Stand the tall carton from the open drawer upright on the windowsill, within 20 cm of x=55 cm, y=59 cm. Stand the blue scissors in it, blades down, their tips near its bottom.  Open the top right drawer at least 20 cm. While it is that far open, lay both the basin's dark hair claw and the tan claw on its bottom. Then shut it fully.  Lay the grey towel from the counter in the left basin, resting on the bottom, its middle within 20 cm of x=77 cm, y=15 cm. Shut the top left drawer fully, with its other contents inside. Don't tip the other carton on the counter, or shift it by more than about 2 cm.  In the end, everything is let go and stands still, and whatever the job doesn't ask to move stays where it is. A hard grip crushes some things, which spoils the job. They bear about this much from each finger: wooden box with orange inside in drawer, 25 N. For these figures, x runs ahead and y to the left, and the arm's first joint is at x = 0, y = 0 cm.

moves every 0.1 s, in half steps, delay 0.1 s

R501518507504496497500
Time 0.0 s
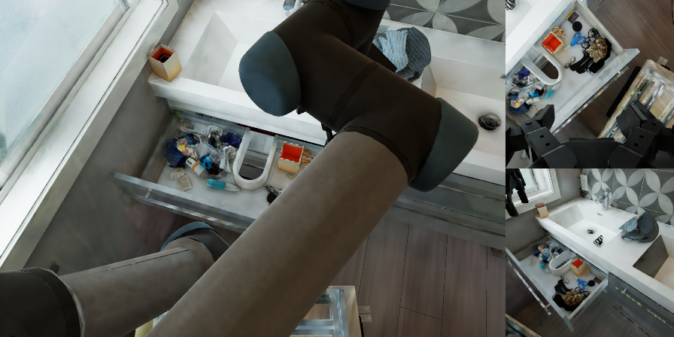C564 R531627333500600500547500412085

R503538512504490495500
R503578526511482492489
R504612538515472487489
R507654550521462484479
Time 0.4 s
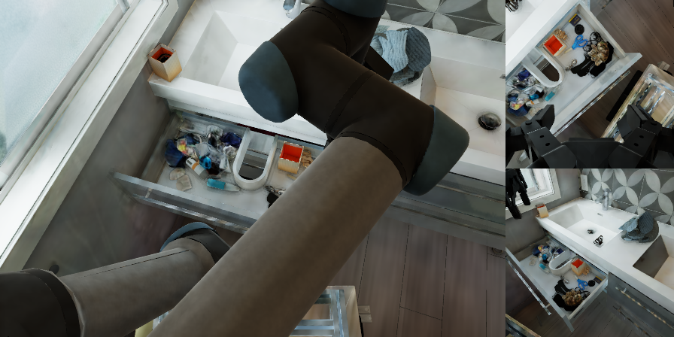C564 R532632335502600503551501414085

R506686561526454479479
R507710568527450476478
R505724572530446475479
R503730572531444473478
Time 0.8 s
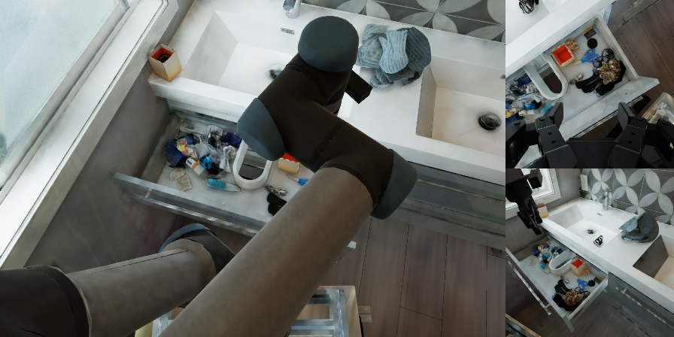C564 R534654344510598515567505426064

R503732572531444473479
R502732570531442473478
R500732569531442473479
R502730570530446475480
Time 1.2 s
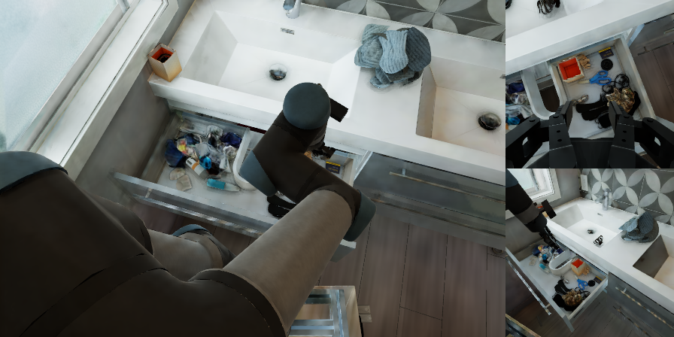C564 R536681354516594531582505444043

R503732572530448475482
R504730578524456478488
R509730582520462481489
R512714581515472487500
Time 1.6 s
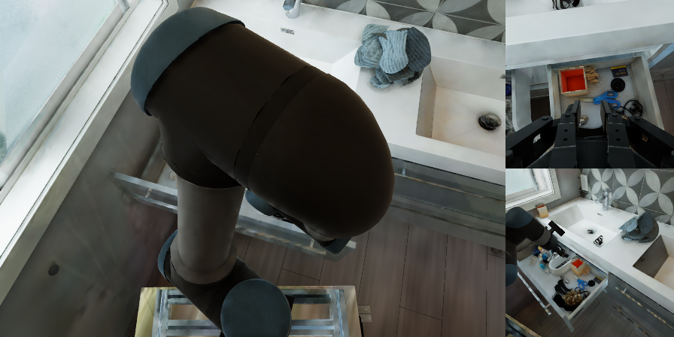C564 R538706363517588544592502460025

R513694578509482491500
R510652563504490495500
R509618551
R504578533
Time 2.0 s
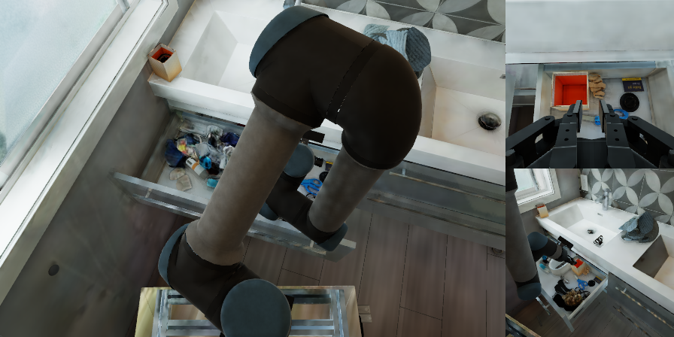C564 R540727373517586549595500467021

R502548519
R500526509
R499514502
R498508499
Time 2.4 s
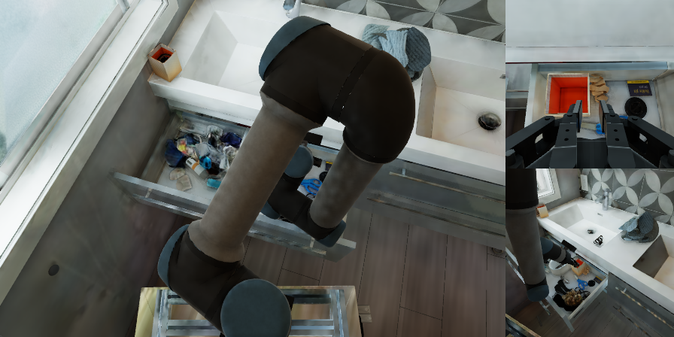C564 R540732375517586549595500468021

R496504498
R496504498
hold
hold
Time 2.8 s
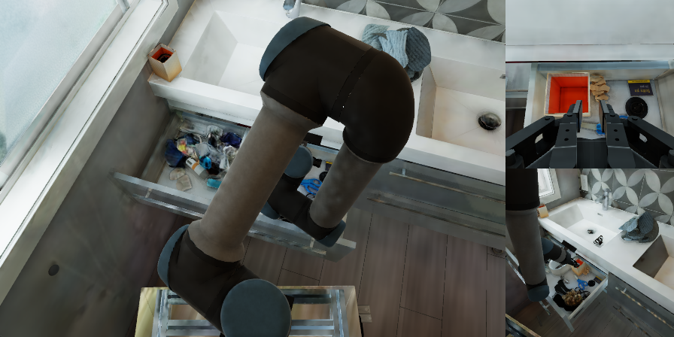C564 R540733375517586549595500468021

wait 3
R503512508499498502500
R504524515496498503500
R507544526495498502500
R509560536494496504500
R510568538495498502500
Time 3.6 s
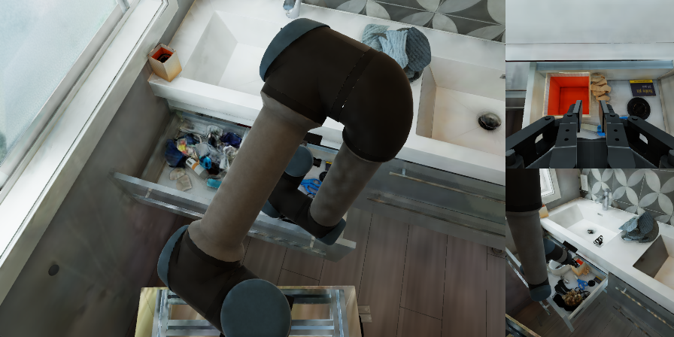C564 R540737377516587547595500469021

R510570538
R510564534
R508556529
R506540521
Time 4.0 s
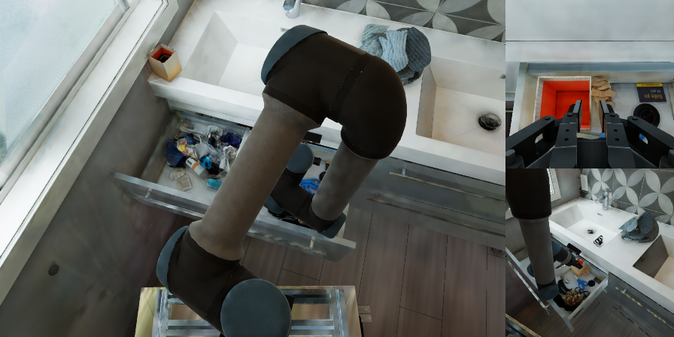C564 R542745382515587546595500469021

R505526513
R503514508500498500482
R501506503500498500482
R499502502500498500482
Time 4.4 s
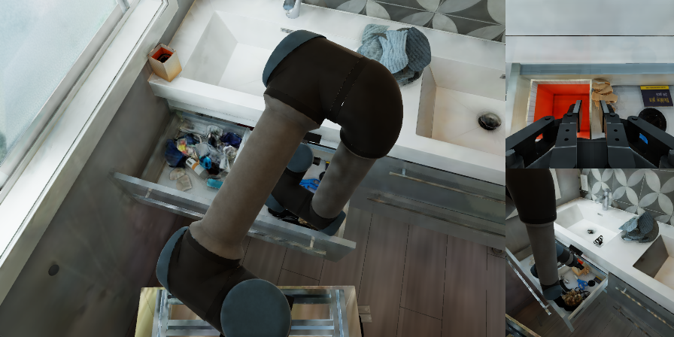C564 R542748383515587546595500469021

hold
hold
hold
hold
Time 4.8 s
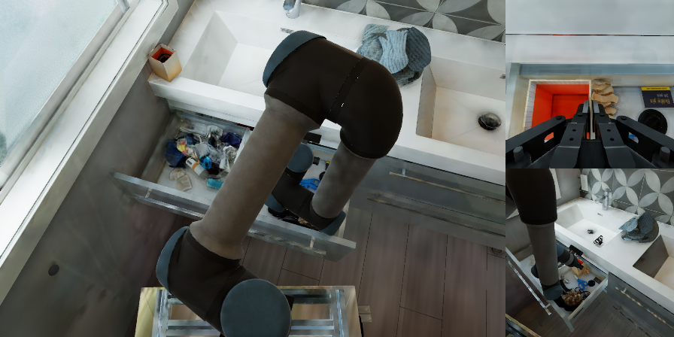C564 R542748383515587546595500470004

hold
R496480489
R494462479
R488424461
R484394446
R481372433
R480358428
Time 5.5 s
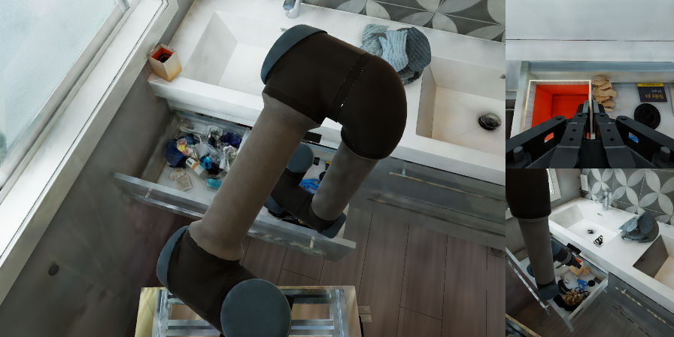C564 R540739379514588546595500470004

R481374435
R483392443
R488426461
R494452475
